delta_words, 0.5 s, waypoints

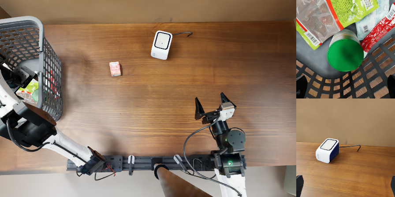R 243 701 222, -19 4 98, 98 3 19, 104. L -491 710 267, -2 100 5, 57 -3 82, 90. Camera 893, 0 95 30, 100 0 0

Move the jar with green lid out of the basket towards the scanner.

R right 0 tipaway 0 L right 3 down 100 near 1 tipnear 3 tipright 2 close 1
